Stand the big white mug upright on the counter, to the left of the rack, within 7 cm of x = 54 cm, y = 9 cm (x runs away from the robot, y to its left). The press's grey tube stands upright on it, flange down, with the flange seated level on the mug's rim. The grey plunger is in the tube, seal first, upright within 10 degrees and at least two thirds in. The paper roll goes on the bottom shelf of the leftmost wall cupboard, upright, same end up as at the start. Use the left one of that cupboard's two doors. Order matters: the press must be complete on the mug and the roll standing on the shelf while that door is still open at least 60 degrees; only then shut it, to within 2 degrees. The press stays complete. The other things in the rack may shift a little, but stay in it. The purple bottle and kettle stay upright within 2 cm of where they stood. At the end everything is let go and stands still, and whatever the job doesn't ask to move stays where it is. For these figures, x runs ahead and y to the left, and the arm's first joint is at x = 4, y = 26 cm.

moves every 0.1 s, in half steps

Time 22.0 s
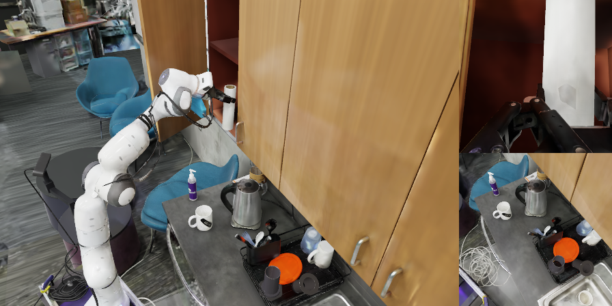C535 R503665594575549545448502585051e391693482

R564470531509500494490
R554470523509500494490
R544472518509500494490
R536474513509500494490
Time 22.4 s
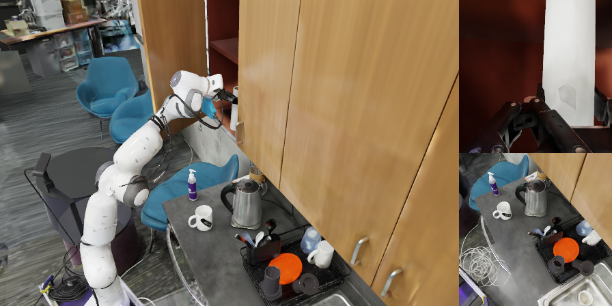C535 R512669599574549545447501585051e400698488

R524474506507500494490
R517482502505502495490
R512490499505502495490
R510496498505502495490
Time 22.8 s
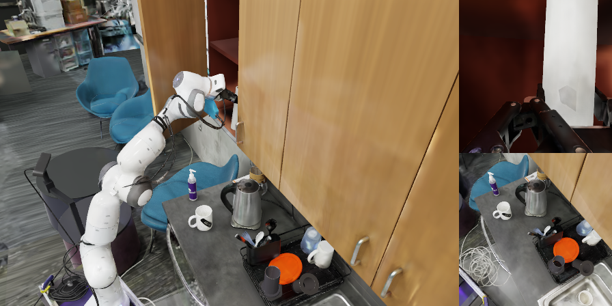C535 R514669600575548546447501585051e402699489

R510496498505502497490
R507496496505502497490
R507496496
R507496496
R507496496
R507496496
R507496496
R507496496
R502488493
R500478492505502497490
R502474491511502487490
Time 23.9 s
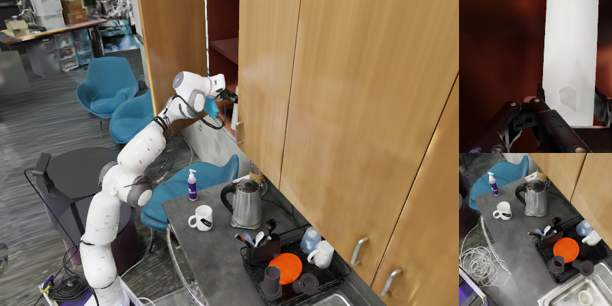C535 R514669600575547546447501585051e402699489

R506470492515502480490
R506476490515502480490
R500484484513504486490
R495490479510506491490
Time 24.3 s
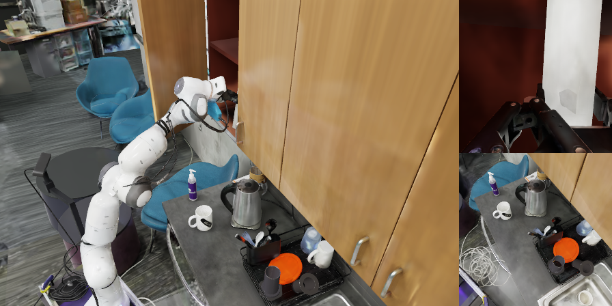C535 R516668602577541549445502584052e402699488

R493498479507506496490
R495498479507506496490
R495498479506506499490
R495498481506506499490
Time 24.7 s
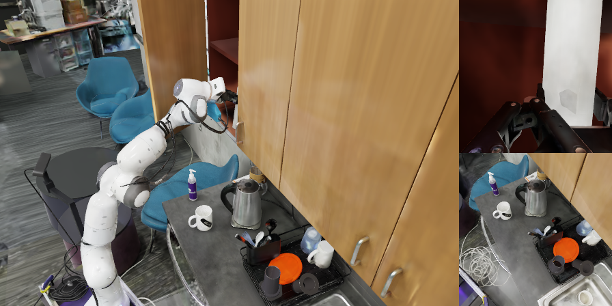C535 R516668601578539550445502584051e401698486

R495498481506506499490
R495498481506506499490
R497498480506506499490
R497498482504506499490
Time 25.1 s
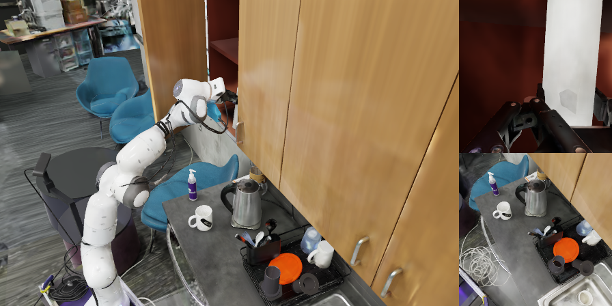C535 R516668601578538550445502584051e401698486

R497498482504506499490
R497498482504506499490
R497498482504506499521
R497498482504506499521
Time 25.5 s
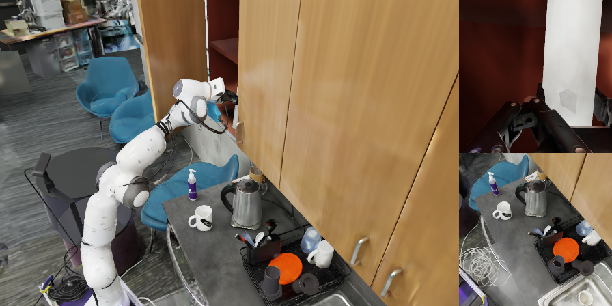C535 R516669601578538550445502584054e401698486

R497498482504506499521
R497490480506506499515
R493470479507506496506
R489464482507504494500
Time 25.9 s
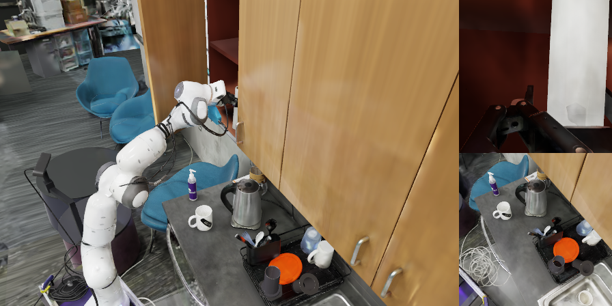C535 R517671600579539548447501585072e400697485

R489472488
R493486496
hold
R505502503
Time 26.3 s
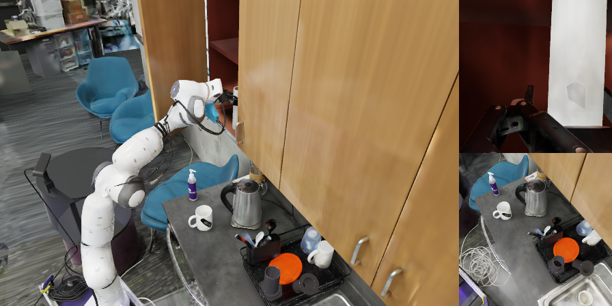C535 R515667599580537548448500586072e398696484

R505504505
R505500505
R484496494
R464494482
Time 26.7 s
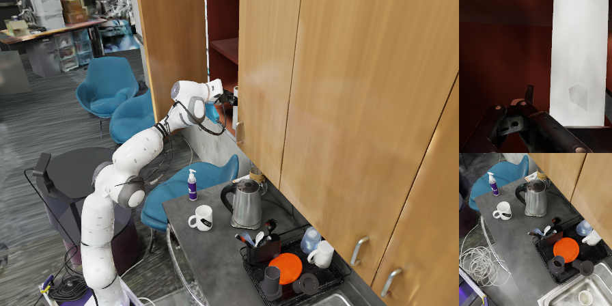C535 R515668599580536548448500585072e398696484

R440494466
R417496451
R390506433498500507500
R368518418496502507500
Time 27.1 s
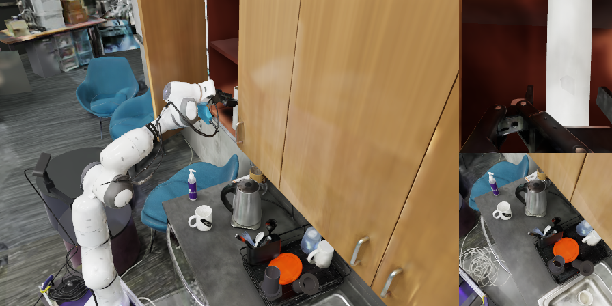C535 R505666593579535549448498585072e387691478

R380570419489504515500
R400618424485506520500
R432660435482508527493
R455680445481508532493
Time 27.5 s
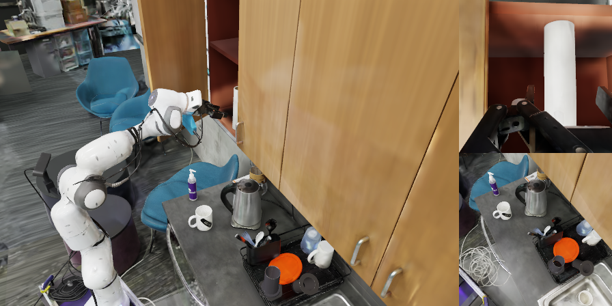C535 R492681585577546545451497587068e370687471

R465682453482508534492
R464678458482508536500
R458670455482508536495
R449664453484510535500
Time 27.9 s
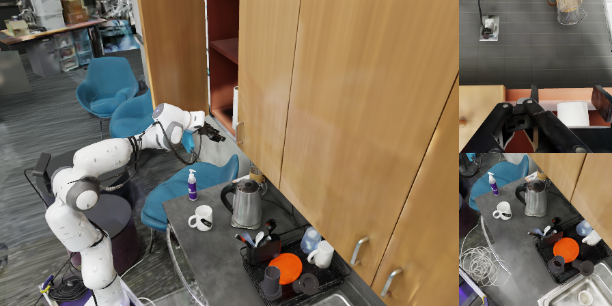C535 R490709579570561537455497589061e365687470

R440658449484510535494e469500475
R433654447484510535500e470500473
R427652449487508536494
R426650453487508536500
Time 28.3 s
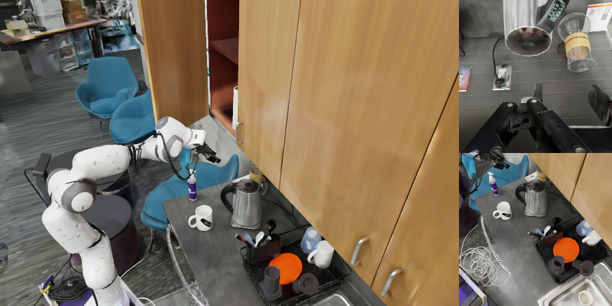C535 R484734570560575528461497592055e363687467

R425650464487508536495
R426650476485508537500
R427648496485506539495
R431648514485506539500
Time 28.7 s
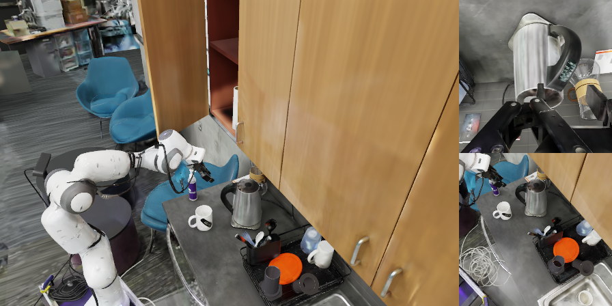C535 R475758564548586519467498594050e363687467

R437648537487506538495
R441648552488506540500
R448642561487506538495
R452634564487506538500
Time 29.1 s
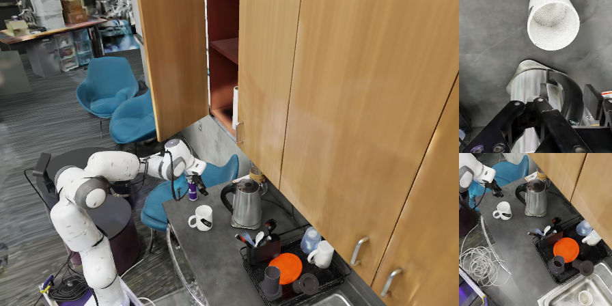C535 R468778566536593512472498596046e370687471

R461608564488506534500
R470586559489504528500
R482546550492500518500
R488518542495498512500
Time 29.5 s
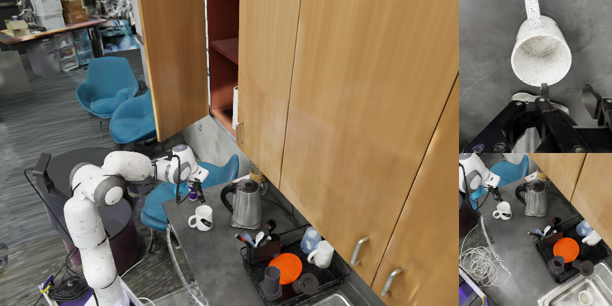C535 R464796571523597507476499597043e381689477

R492498533496498507500
R490488527497498505500
R490486525497498503500
R488488524497496503500
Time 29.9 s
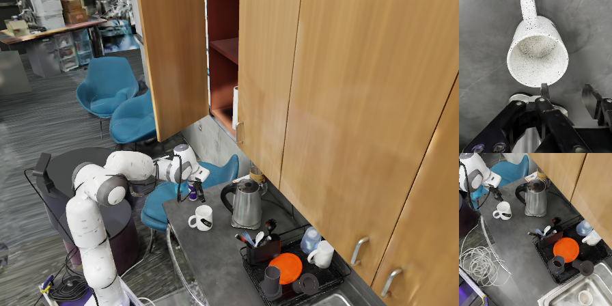C535 R464795572522597507476499597043e383690478

R491490521497496503500
R496496516
R500500508
R502504501
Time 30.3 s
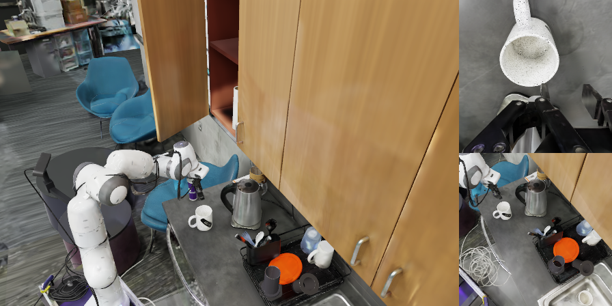C535 R462794575521598506474500597043e384690479

R502504500
hold
hold
R501498498
R501498498
R501498496
R501498498
R501498498
R501498498
R501498498
R501498498
R501498498
R501498498
R501498498
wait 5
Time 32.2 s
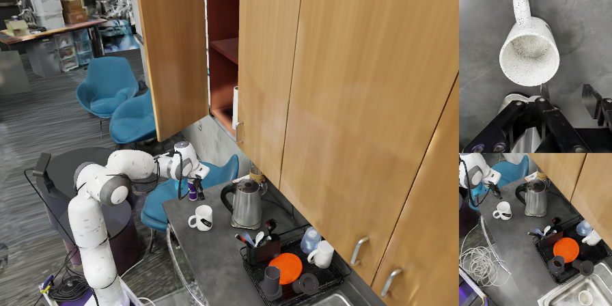C535 R463795575521598506474500597043e384690479

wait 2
R498522499
R498542499
R498572499
R499594504
R498600509
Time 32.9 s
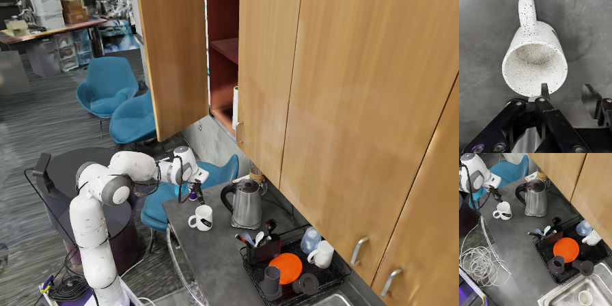C535 R462802573521598504473502596043e386691480

R499596513
R500578515503504503500
R500564516
R500542516
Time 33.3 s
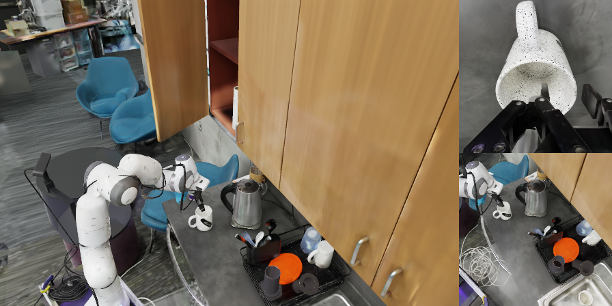C535 R462812572521598504473502596043e391693482

R498526517
R498514517
R498510517
R498508517
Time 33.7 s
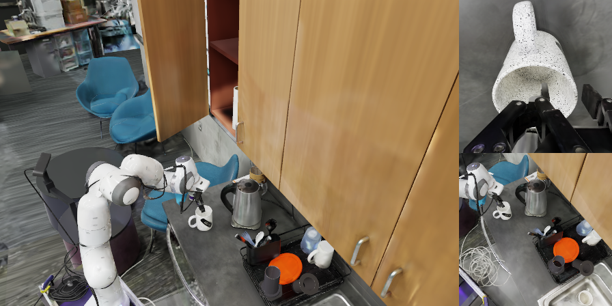C535 R462814573520598504474501596043e393694483

R500510515
R501508510
R502506508
R503502505
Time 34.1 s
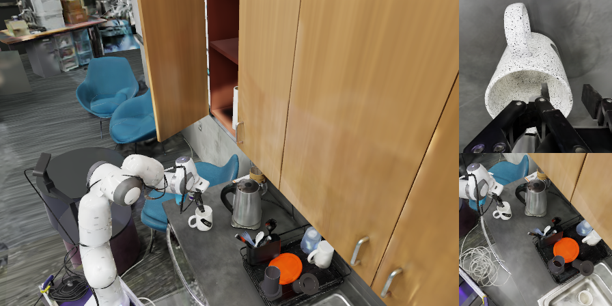C535 R462816574520598505475500597043e394694484

R503498503
hold
hold
hold
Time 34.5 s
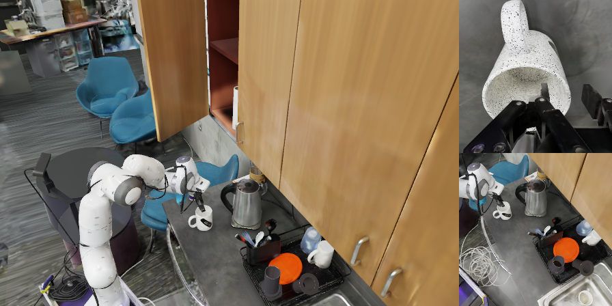C535 R462815575520598506475500597043e394694484

hold
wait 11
R499500496500500500460
R499500496500500500460
R499500496500500500460
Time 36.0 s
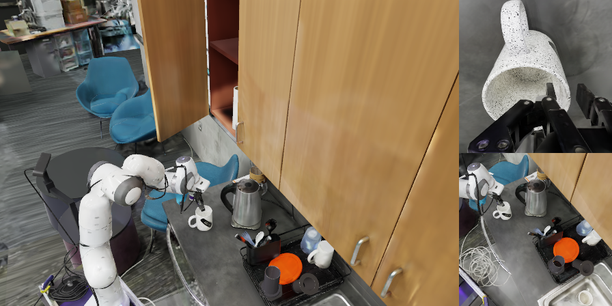C535 R462815575520598506475500597031e394694484

R499500496500500500469
R499500496500500500478
R499500496500500500488
R499500496500500500492
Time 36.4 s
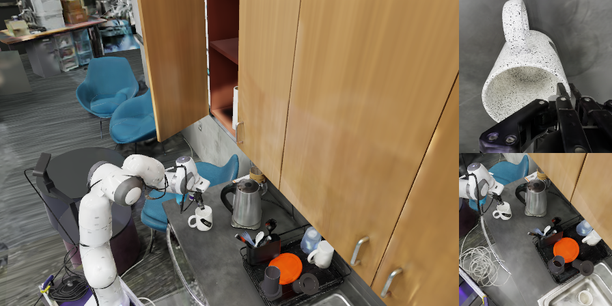C535 R462815575520598505475500597008e394694484

R499500496500500500492
R499500496500500500492
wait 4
R500478498
R501456498
R519448468
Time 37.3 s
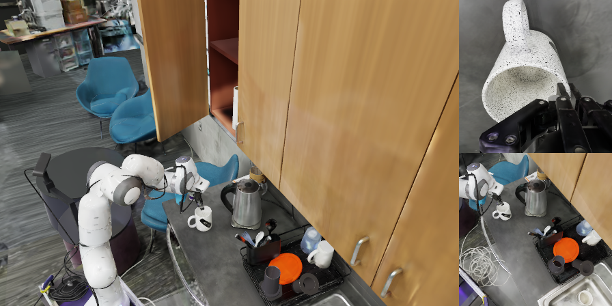C535 R462815574520598505475500597008e393694484

R536442441
R562452405
R583464380
R585470373
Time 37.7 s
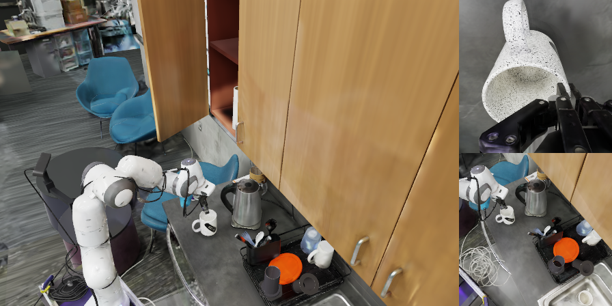C535 R469811562519598504476500597008e390692479

R583472380
R572468393505496497492
R562464405507494494492
R555466416507494494492
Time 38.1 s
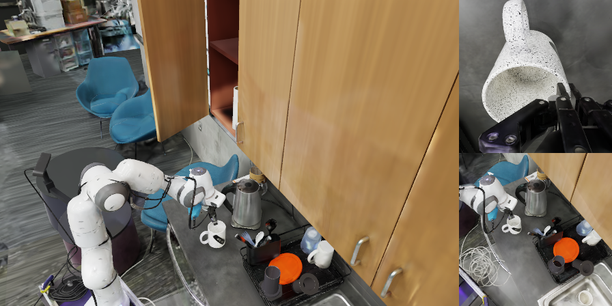C535 R480810542518598503476501597008e388690475

R552470421507494494492
R538490449505496495492
R528510474505496495492
R518518499505496495492
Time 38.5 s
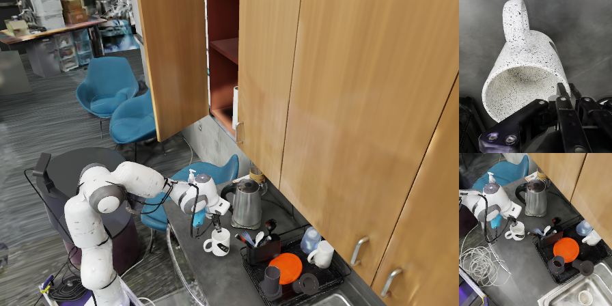C535 R485810529518598503476501597008e386689472

R514520515505496495492
R519516518505496495492
R521514519504496493492
R523510519504496493492
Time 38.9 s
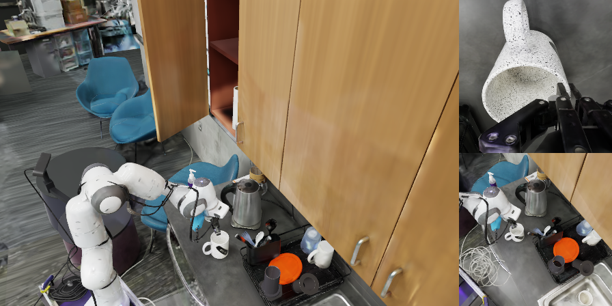C535 R484814529517598504476500597008e388690472

R525510518504496493492
R525504518504498493492
R525498518502498493492
R525496516503498495492
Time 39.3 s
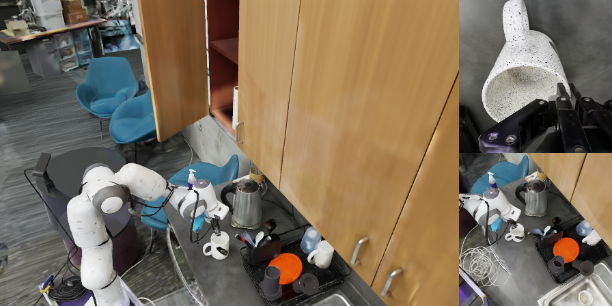C535 R484815529518598505475500597008e389690473

R525496516503498495492
R523496517503498495492
R525496516503498495492
R522496515
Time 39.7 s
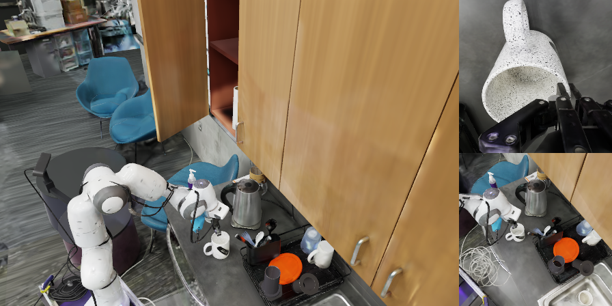C535 R485815530519598505474500597008e389690473

R519496512
R515496509
R507496504
R502496501
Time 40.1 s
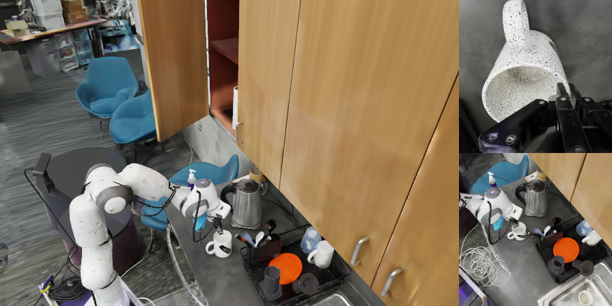C535 R487815532520598506474499596008e391691473

hold
R497498497
R497498497
R497498497
R497498497500502500522
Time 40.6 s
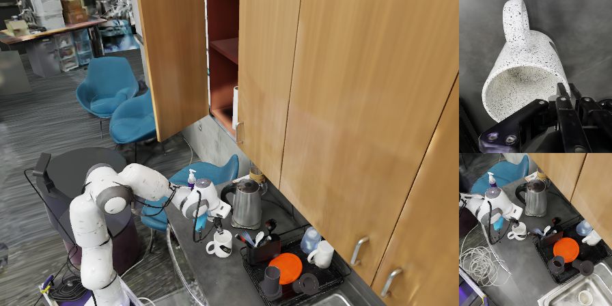C535 R488815532520598506474499596008e391691473

R497498497500502500522
R497498497500502500522
R495502497500500500513
R493504496
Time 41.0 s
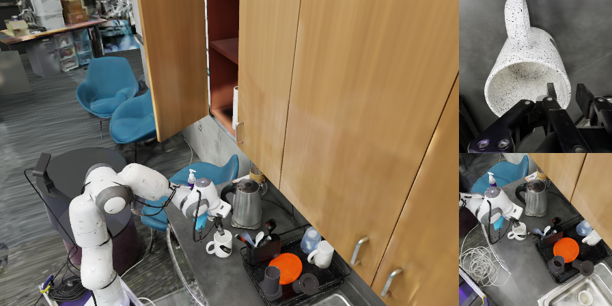C535 R488814532521598507474499597030e391691473

R491506496
R491506496
R493506496
R495504497
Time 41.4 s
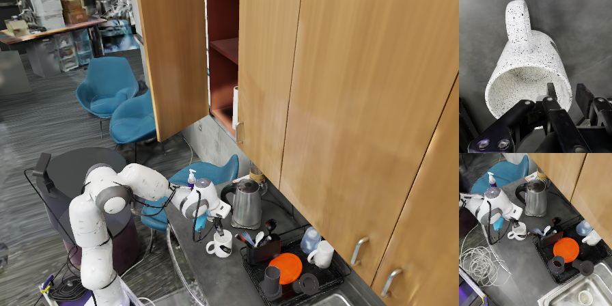C535 R487815531520598506474499597030e391691473

hold
hold
hold
R500474502
R500452502
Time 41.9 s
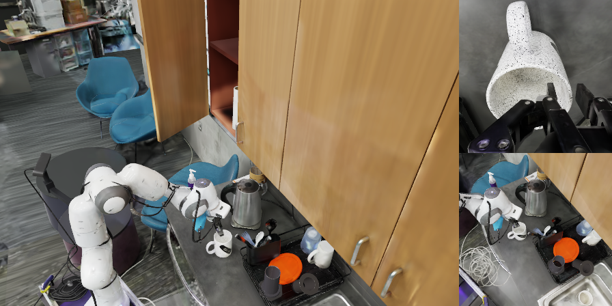C535 R487815531520598506474499597030e390690473

R501418487
R497392474
R501396425500496500507
R503408384501494498507
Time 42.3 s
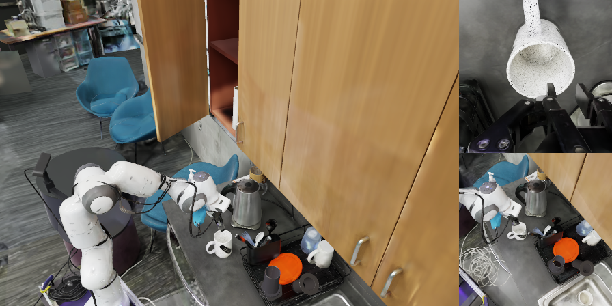C535 R489800526524597507475499597032e380688470

R504430348501494498513
R498446333501492498509
R501452335503492495513
R507452341505490495507
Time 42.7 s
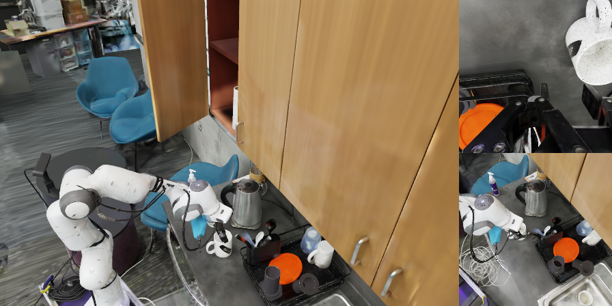C535 R493791500528596508474500597047e369687464

R524448351506488492513
R538446358506486490507
R559446367507486486515
R577448375508484483509
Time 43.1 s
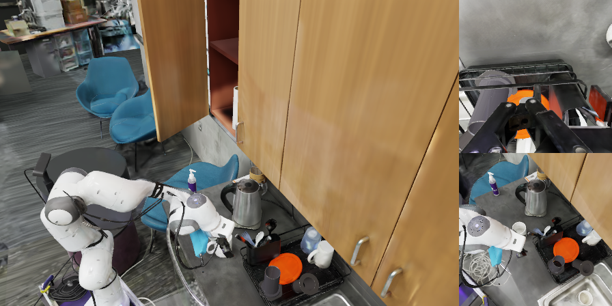C535 R498783476535593511471500596062e365687459

R606458390509484479517
R629470401511482477509
R647494421508482475521
R658512439506482476513
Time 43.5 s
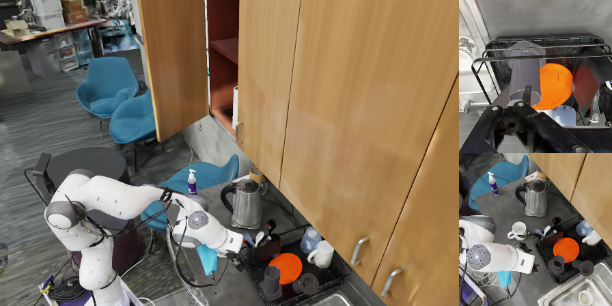C535 R512777460545587520465497594081e371687457

R646522456503484479512
R632524468501486481500
R597518483499488488500
R569512495498492492500
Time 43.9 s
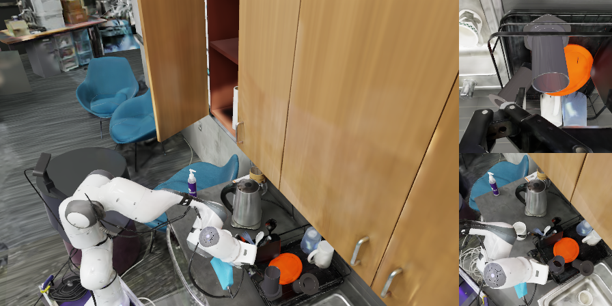C535 R526779453551583524461498592088e384688458

R547506505497494495500
R534502510499494496500
R527500510499494496500
R525502508500494498500
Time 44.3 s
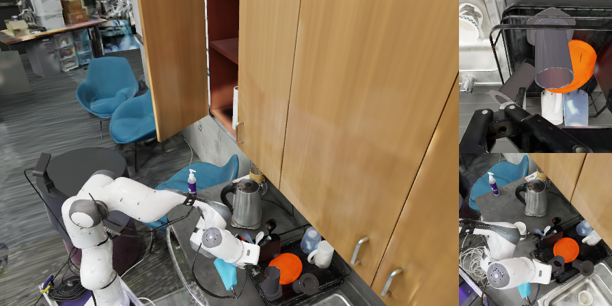C535 R528779454552582524459499591088e387689459

R522506505
R516508504
R509506502
hold
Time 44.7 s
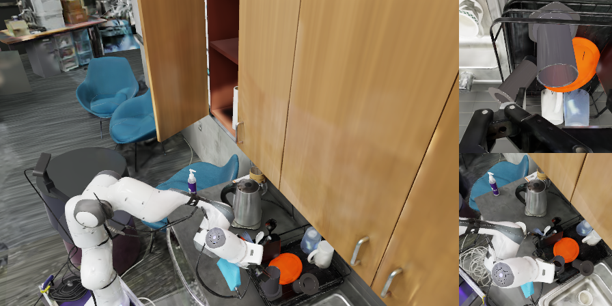C535 R531780454552582524458500591088e390689460

hold
R494496501
R493496504
R493498504
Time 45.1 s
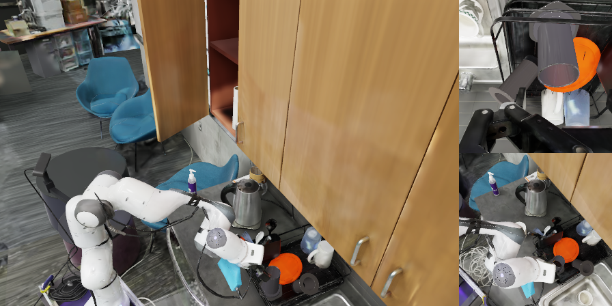C535 R532780454552582524458500591088e390690460

R492498502
R494496501
R494496501
R494496501
R494496501
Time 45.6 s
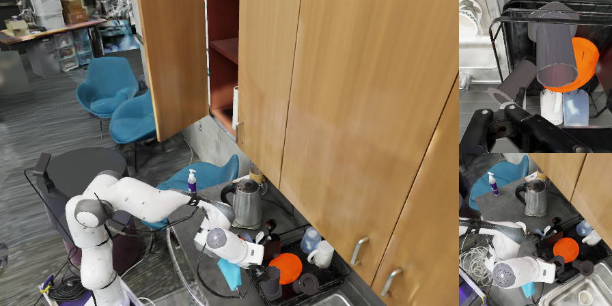C535 R531780454552582525458499591088e390689460

R494498501
R496500499
R496502499
R496504499
R496504499
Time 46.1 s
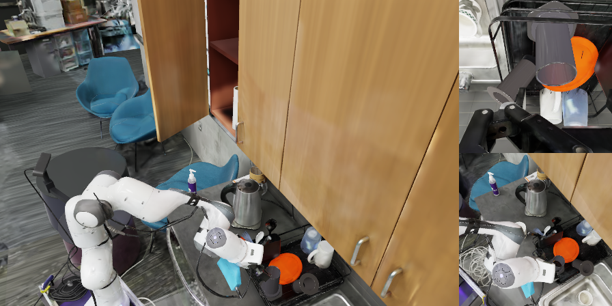C535 R531780455552582525458499591088e390689459

hold
hold
hold
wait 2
R513520503
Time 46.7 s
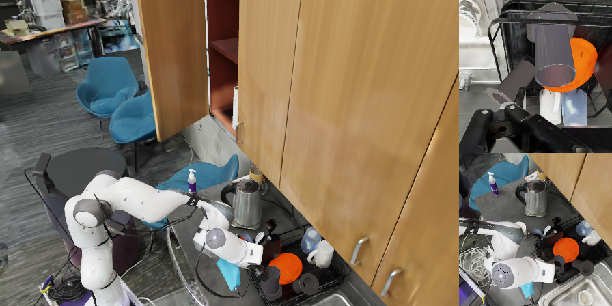C535 R531780455552582525458499591088e389689459

R525542508
R543570516
R561594519
R570596517493502498500
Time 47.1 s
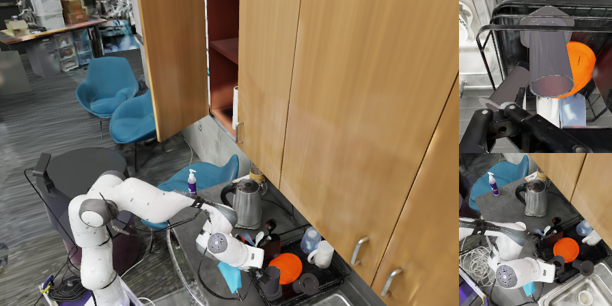C535 R531786457551582527457496590088e393690461

R576590514493502498500
R568572509493502498500
R563556504493500496500
R551534499495500495500
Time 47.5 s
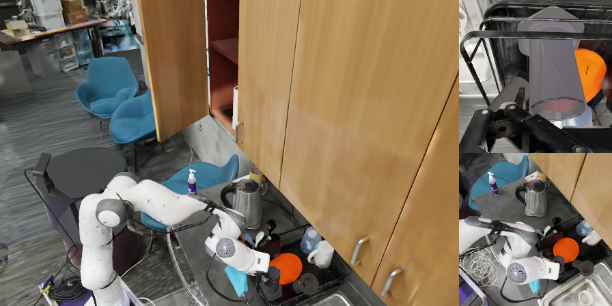C535 R537797460550582526458497591088e403694464

R540520496495502495500
R531510494495502495500
R528506495495502497500
R524506496
